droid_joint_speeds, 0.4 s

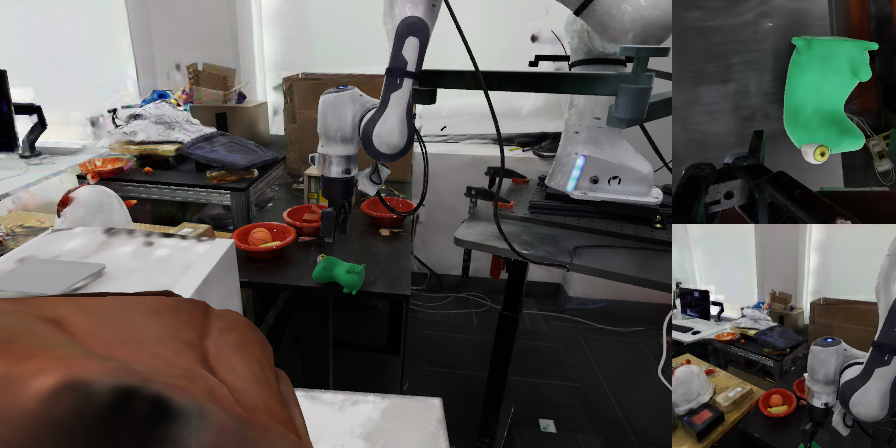R joints 31 46 -1 -121 -2 168 21, 463 276 105, -1 0 -100, -18 98 0, 88. Camera 5 1104 558, 45 -80 -39, -87 -49 0

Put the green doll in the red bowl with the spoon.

[0.00, 0.25, 0.00, 0.19, -0.03, 0.06, -0.05, 0.00]
